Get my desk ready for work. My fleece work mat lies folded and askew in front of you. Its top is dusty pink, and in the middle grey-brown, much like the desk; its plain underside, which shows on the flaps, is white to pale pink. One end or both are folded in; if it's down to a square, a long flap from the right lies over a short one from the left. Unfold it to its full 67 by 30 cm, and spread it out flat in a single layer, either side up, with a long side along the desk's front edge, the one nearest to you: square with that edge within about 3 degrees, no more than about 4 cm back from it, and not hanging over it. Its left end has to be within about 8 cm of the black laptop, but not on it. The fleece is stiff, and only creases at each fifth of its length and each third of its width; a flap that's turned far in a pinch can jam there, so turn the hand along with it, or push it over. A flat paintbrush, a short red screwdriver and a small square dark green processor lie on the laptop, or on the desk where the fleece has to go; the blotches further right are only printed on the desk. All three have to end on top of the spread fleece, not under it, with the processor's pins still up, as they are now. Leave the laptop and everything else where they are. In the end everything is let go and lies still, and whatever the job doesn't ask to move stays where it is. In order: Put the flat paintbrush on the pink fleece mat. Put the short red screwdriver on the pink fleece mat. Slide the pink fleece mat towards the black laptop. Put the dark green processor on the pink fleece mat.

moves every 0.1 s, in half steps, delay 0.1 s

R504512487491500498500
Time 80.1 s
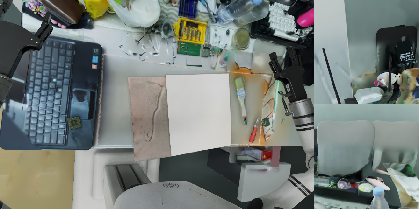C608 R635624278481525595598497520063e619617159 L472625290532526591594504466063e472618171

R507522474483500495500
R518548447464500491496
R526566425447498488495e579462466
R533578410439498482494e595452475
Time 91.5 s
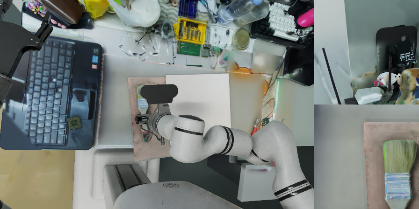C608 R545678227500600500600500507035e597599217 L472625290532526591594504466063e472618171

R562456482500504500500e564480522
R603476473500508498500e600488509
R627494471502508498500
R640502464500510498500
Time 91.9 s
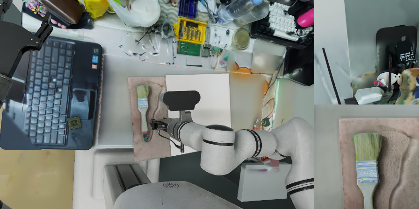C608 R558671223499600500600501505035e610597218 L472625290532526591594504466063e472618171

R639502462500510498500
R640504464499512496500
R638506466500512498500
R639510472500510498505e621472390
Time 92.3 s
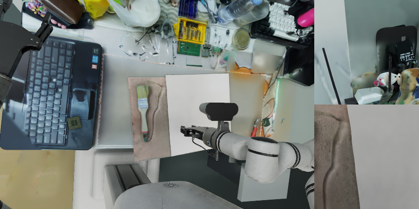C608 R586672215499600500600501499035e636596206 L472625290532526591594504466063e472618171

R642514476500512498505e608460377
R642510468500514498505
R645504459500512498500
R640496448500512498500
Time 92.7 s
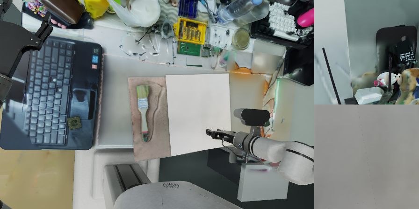C608 R613673210499600501600501493041e657586182 L472625290532526591594504466063e472618171

R635488440498514498500
R633490441498514498500e517408389
R634494445499512496500e499420404
R626498446498512498500
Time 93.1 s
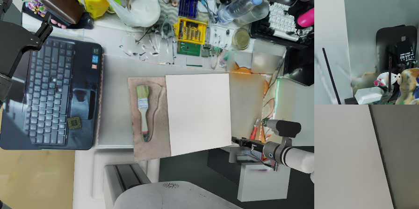C608 R641672200499600501599501486042e665567159 L472625290532526591594504466063e472618171

R621498453498512500500
R589498468500512498500
R556500477498510498500
R522500489
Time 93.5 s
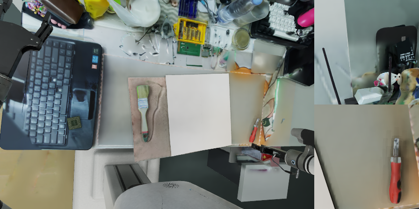C608 R662672192500600500598500480042e664557150 L472625290532526591594504466063e472618171

R507498496e496506493
Re496508493
R495504497
R497502496
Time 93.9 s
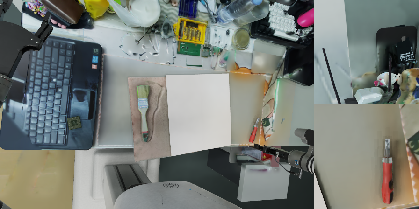C608 R664671192501600500598500478042e664557149 L472625290532526591594504466063e472618171

R497502496
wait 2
R501506516
R504512532
R505522554502498500500
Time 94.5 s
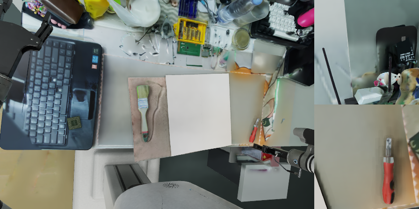C608 R664672193500600499598500479042e664559151 L472625290532526591594504466063e472618171

R504532562
R499536547
R497536525
R497526507
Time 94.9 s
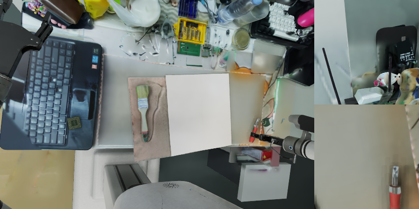C608 R665679203501600500598499479042e665567158 L472625290532526591594504466063e472618171

R499514506
R501506504500498500460
R501502504500498500460
R500500502500500500472
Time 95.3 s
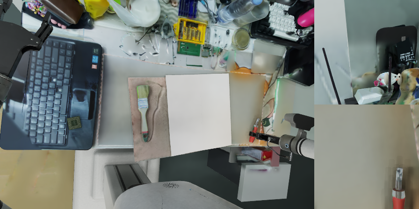C608 R665681203500600500598500480022e665570159 L472625290532526591594504466063e472618171

R500500500500500500486
R500500500500500500486
R500500500500502500486
hold
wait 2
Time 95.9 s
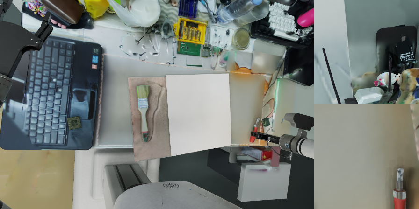C608 R665681203500600500598499480015e665569159 L472625290532526591594504466063e472618171

hold
R498488500
R498474500
R481458508500498500490
R461452510500496500490 Le474490481
R423468523500492500490 Le467488478
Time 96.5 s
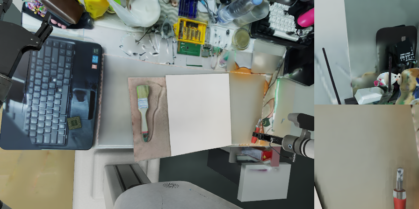C608 R662675204500600500598500480015e665567160 L473624291532526591594504466063e471618171

R396486533500490498490 L496502499
R376496541502486500490
R372498542502486502490
R370498542502486502490e472580583 L503510485490498500500e469484469
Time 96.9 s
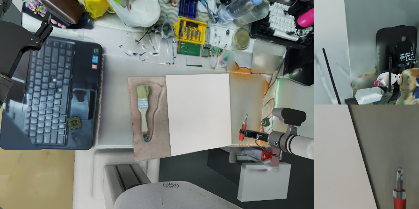C608 R640672210500600499599499484015e665572169 L472624291532526591594504466063e468616169

R368498545502486500490e456586596 L506518470482494502500e466480460
R363500541500486502490 L505542444465490507500
R362500544500484502490 L509562423448486506500
R363500541502486502490 L505580424441486510500
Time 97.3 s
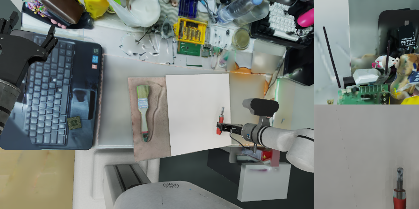C608 R614672218501600499600499492015e655586189 L474630282527544586596496472063e463614165

R362498542502486502490 L499592433439486510500
R363498540500486502490 L509582435439488510500e456490576
R361498540500486502490e374534574 L521570433438488508500e463488599
R363498538500488500490e371526560 L536554415438490508495
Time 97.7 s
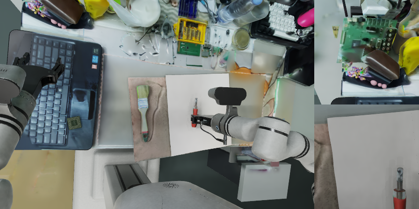C608 R587673227501600500600499500015e635595209 L475648267515580559599490489063e458613175

R362500534500488502490 L547546397438488508495
R389512526500490502490 L550538372438488508500
R414524519502492502490 L550536351438488506500
R453532511 L540538355440490506500e484478540
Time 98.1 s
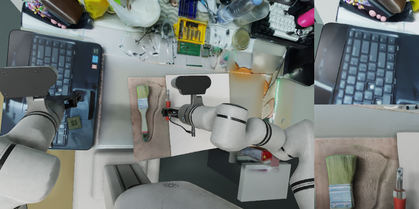C608 R563675233500600500600500506015e613597218 L484658242506598518600493506058e459611194

R478534504 L533538369442492505500e469474529
R496524503e499492506 L513530412460494504500
R498512498e504486511 L510522449474496501500
R499502504500500500520 L505514475486498501500e491492506
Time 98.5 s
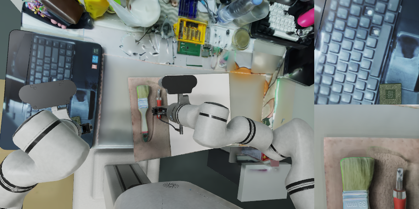C608 R559680233500600500600500508015e608597218 L489665220504599483599499516058e458609199

R501500504500500500520 L502504491e485490505
R500500502500500500516
L499502496
L499504496
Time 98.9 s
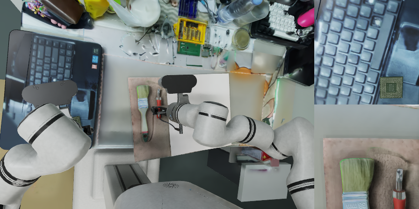C608 R559680234500600500600500507033e608596219 L490665218504598479599500516058e457608200

L499504496
hold
hold
hold
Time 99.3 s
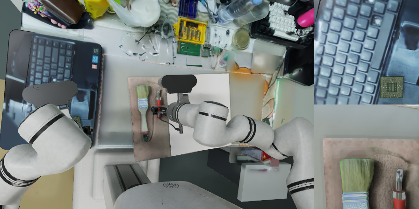C608 R559680234500600500600500507033e608596219 L490666218503598479599500516058e457608200

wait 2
R500488500 L498504511511498502500
R502474498 L498508521519498504500
R516464480 L496520531525498505500
R532460465 L497528537531498504500e466488470
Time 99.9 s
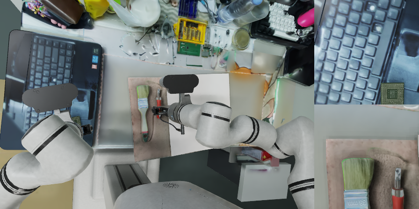C608 R559677233500600500600500508033e610595220 L489667221502599489599500517058e455608197

R551474447 L496532523519498502500e465484476
R558486435e561506480 L494532509507500503500
R551496447e549506480 L496522503
R536498466 L500512500
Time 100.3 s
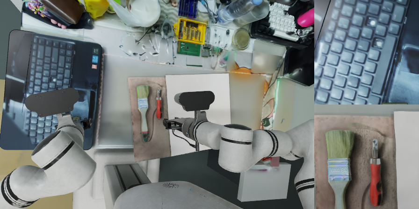C608 R567672222500600500600500508033e618596218 L489673225500600500598500518058e451607193

R517500484 L500510502
R507502495 L500508502e493494504
L500504500e491492504
hold
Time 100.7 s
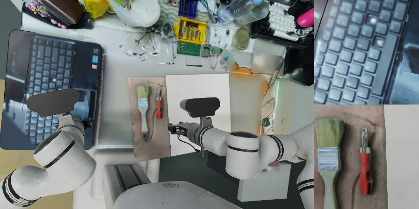C608 R571671219500600500600500508033e622596216 L489675225500600500598500518058e451607192

hold
hold
R499514506 L500502502
R498528513 L500504500
R498538509 L500504500
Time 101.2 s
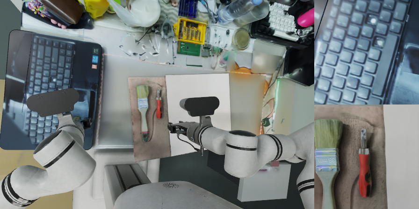C608 R571673220501600500600499508033e622597215 L489676225500600500598500518058e450606192

R497544505
R496530501
R496516499
R498508498
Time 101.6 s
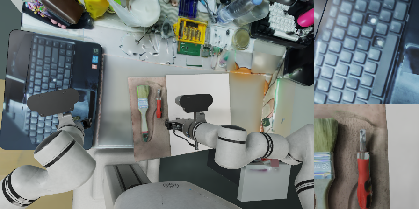C608 R571680221501600500600499507033e622599214 L489676225500600500598500518058e450606192

R500504498
R498502500500500502466 L500500500500500500465
R498500500500500502466 L500500500500500500465
R500500500500498500480 L496500499498500500477
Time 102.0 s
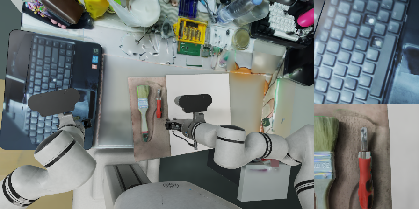C608 R570681221500600500600500507015e622599213 L489676225500600500598500518041e450607192

R502500500500498500491 L498500500500500500488
R500500500500500500491 L498500500500500500488
R500500500500500500491 L500500500500500500488
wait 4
R495494505
R487488509500502502491
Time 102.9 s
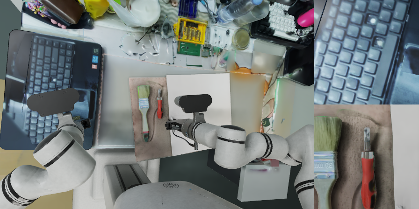C608 R570681221500600500600500508009e622599214 L489676225500600500598500518036e450606192

R468486525500508502491
R452488536498512502491
R439488541501510504491
R437488541501510504491
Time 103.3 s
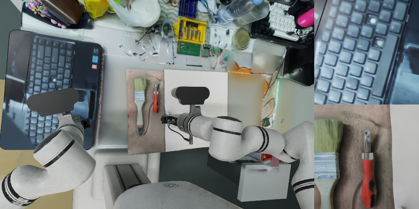C608 R565679227499600500600501501009e616598217 L489676225500600500598500518036e450606192

R436486539501510504491
R442482538501510504491
R462460524500506508491
R484440511500504512491e518468521
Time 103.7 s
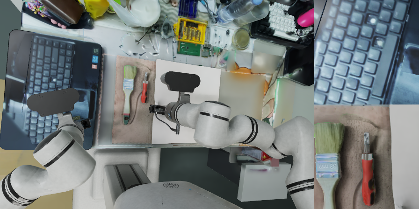C608 R554675235497600500600503494009e607595221 L489676225500600500598500518036e450606192

R509422504501502514491e549466519
R522410506503500516491
R541398502504502518491
R555390499502502520491
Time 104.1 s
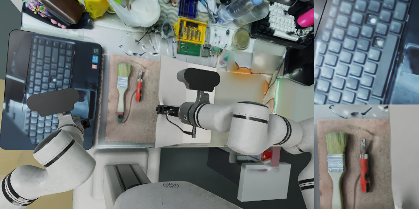C608 R554658235485599501599515493009e616589223 L489676225500600500598500518036e450606192

R573386500502502520491
R583384498502500522491
R597392495502502522491
R607402493500502520491
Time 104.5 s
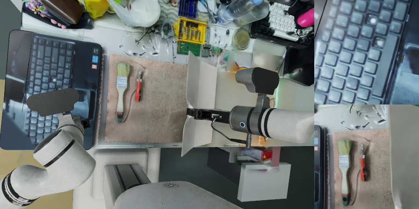C608 R568633235468595503595532494009e636581218 L489676225500600500598500518036e450606192

R620416490500502518491
R627424491500504518491
R634442488498504513491
R638456487499504506491e563448408
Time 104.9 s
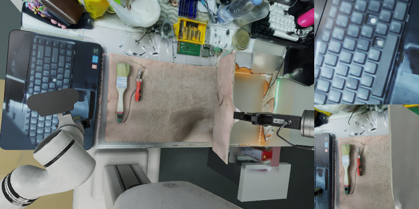C608 R592615233455589503589546495009e655575201 L489676225500600500598500518036e450606192

R642474486e552442412
R647486489498506498491
R646506485498506498491
R644522486e516464456
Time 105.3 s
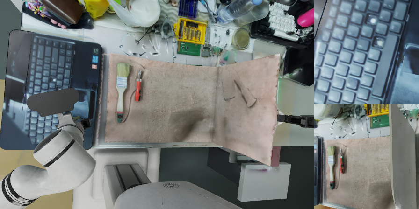C608 R622611231453588504588547496009e664566186 L489676225500600500598500518036e450606192

R638542485e510464469
R637552489497506496491
R627568491496504493491
R616580491498504490491
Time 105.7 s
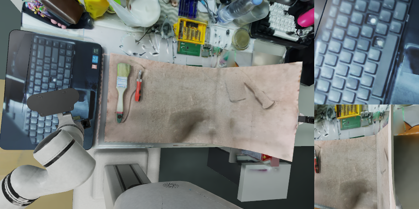C608 R651620228454589503588546495009e665562182 L489676225500600500598500518036e450606192

R601596494499502484491
R593608496498502478491
R577618499497502476491
R567628497497502476491
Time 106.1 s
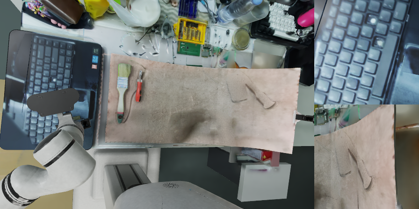C608 R672641227466594503594534493009e664565187 L489676225500600500598500518036e450606192

R546630497498500478491
R534628495498500478491
R516602499499498484491
R508578498500500488491
